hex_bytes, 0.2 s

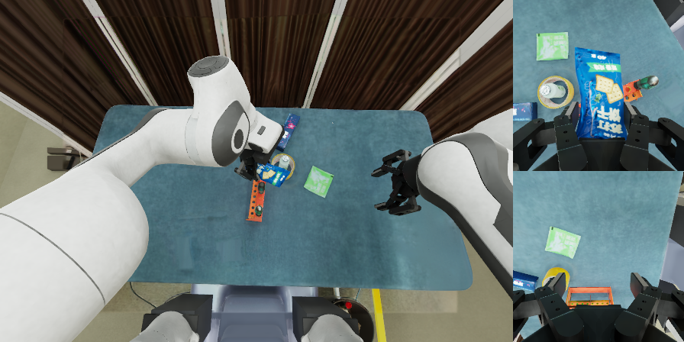R 302 557 153, -27 96 -1, -10 -4 -99, 76. L 11 596 229, 27 95 -17, -49 -1 -87, 50. Camera 848, 0 94 34, 100 0 0

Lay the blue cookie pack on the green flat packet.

6D477787280179B7AC1BD91378B89C86180470668F
